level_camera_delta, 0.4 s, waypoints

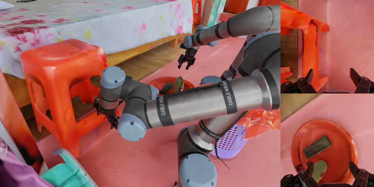R 320 609 1236, -34 93 -12, 80 36 48, 87. L -154 558 608, -22 92 33, 72 38 -58, 87. Camera 761, 0 56 83, 100 0 0

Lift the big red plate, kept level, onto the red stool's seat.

R593570461484534522501 L500500500500500500499
